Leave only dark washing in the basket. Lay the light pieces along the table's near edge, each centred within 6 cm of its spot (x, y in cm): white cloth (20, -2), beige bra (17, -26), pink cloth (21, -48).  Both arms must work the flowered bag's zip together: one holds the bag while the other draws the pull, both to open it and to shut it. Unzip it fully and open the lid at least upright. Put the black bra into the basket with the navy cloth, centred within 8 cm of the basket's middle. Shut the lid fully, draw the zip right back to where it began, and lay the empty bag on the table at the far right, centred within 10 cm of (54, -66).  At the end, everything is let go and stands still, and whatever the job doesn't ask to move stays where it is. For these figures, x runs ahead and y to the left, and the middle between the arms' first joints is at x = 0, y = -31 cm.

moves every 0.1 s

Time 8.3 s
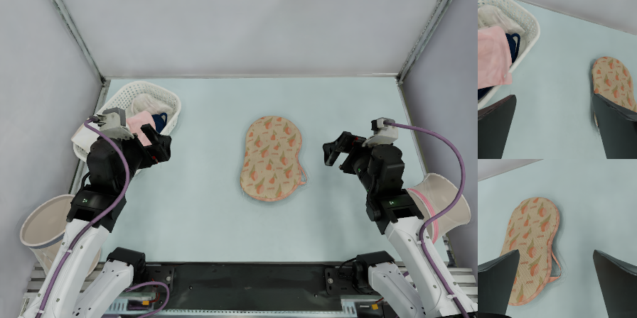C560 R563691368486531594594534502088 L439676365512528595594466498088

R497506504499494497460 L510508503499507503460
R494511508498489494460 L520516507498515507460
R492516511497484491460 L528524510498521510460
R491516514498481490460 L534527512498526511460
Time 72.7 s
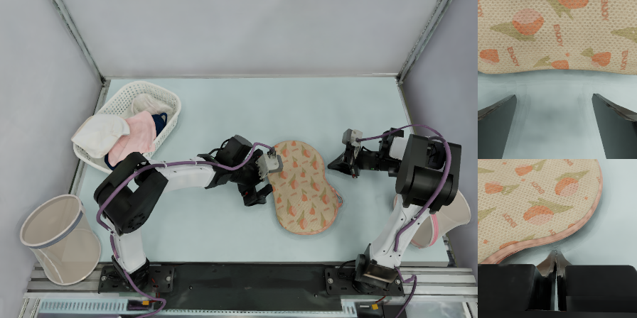C560 R564734379412538529532501595000 L512734358572568511519496402087

R487501497 L520509507504501498500
R481501495 L525498508504501497500
R476501491 L527491510505500497500
R474497491 L523489511505500497500
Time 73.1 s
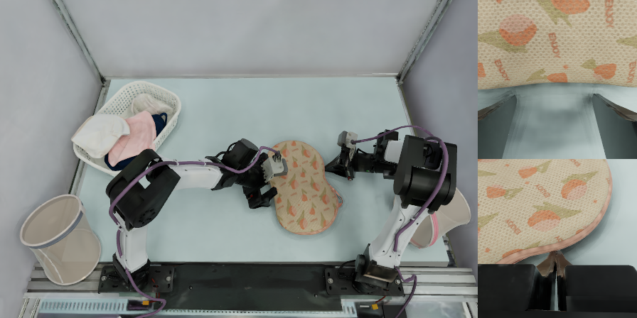C560 R560736378412538528532504595000 L516738358573568509517495402087

R476493495 L516489510505499497500
R484493498 L511489510505499498500
R489492499 L509489510505498498500
R493490498 L509489510505499498500
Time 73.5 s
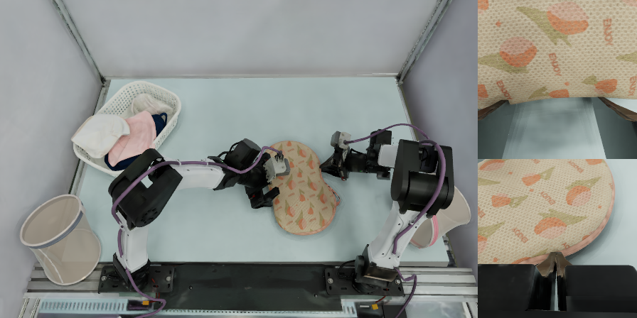C560 R556735378412538529532503595000 L517738358573568509517495402087

R495488497 L509489510505499498500
R494486496 L508489509505499498500
R493485495 L507492507504499498500
R492486494 L506494504503500498500
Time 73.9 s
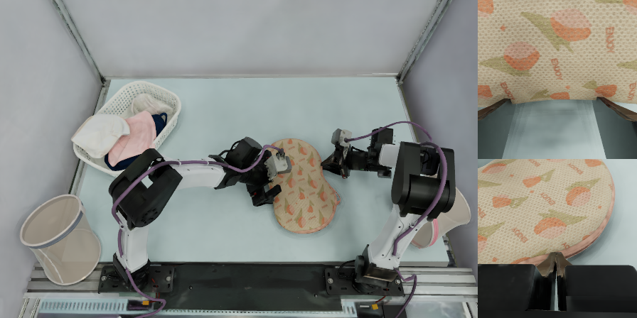C560 R557733379413538531533501594000 L518736360573567512518498402087

R492488493 L505495503
R491488492 L504495502
R491487492 L503496501
R492489492 L502498500
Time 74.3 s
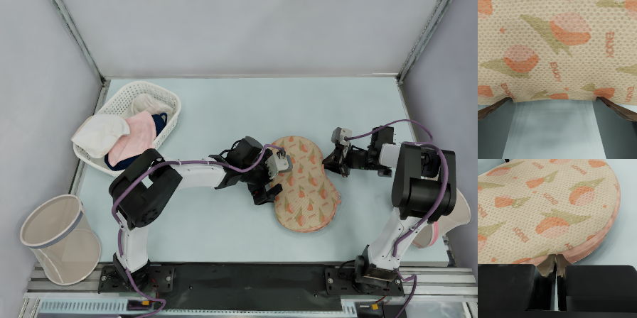C560 R556731378413538531533501594000 L519735361574566514519500402087

R493491493
R493493494
R493493494
R494493495 L499500498
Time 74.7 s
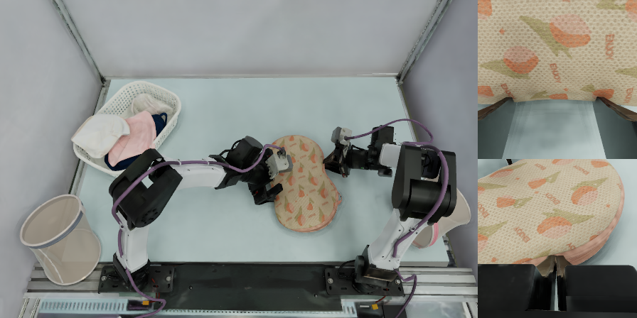C560 R556730378413538530533501594000 L519735361574566514519500402087

R494493495 L499500498
R495494495 L499500498
R496497496 L499500498
R498501496 L499500498
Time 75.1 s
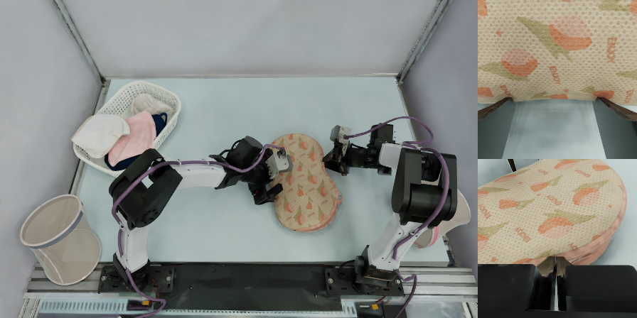C560 R554728378413538530532500595000 L519735361574566514518500402087

R499504496 L499500498
R500505497 L499500498
R500503498 L499501498
hold
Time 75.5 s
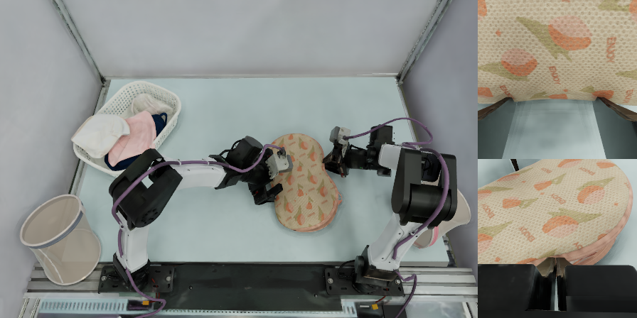C560 R554728377412538529533502595000 L520735361574566514518500402087

hold
hold
hold
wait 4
L485495501500501498460
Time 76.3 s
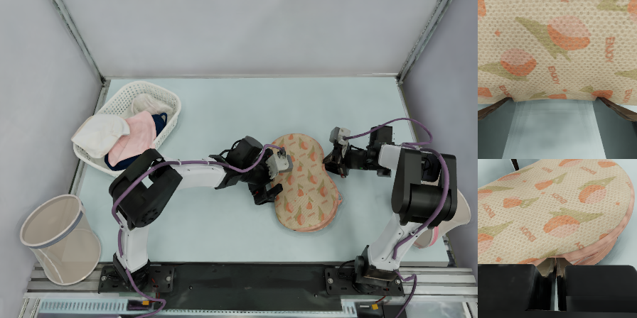C560 R554729376413538529533502595000 L520735360575565513518499402082

L471490502500501495460
L460486503501502493460
R495495501 L457473509503503491460
R490490501 L464463514505504488460
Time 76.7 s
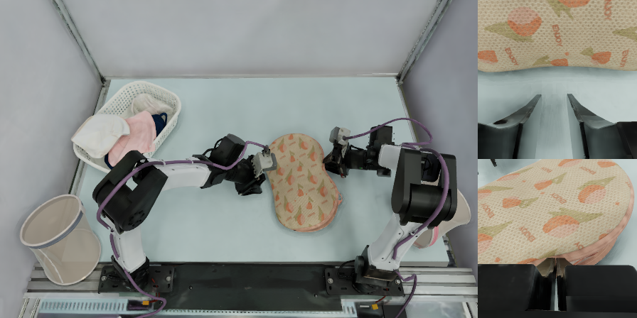C560 R554729376413539529533502595000 L509731361578561511516497401017

R485485501 L471461512505507488471
R485479501 L473463506503509489494
R487476502 L473465503500510491500
R489477502 L475466501499510491500
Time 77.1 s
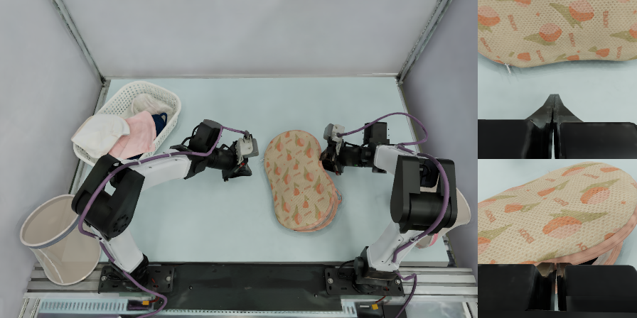C560 R549723376412539528531501595000 L502719365586551508510499401000

R490478501 L485459505499510491500
R490478500 L495452509501511490500
R490478500 L501452509501511490500
R489477501 L510457508499510492500
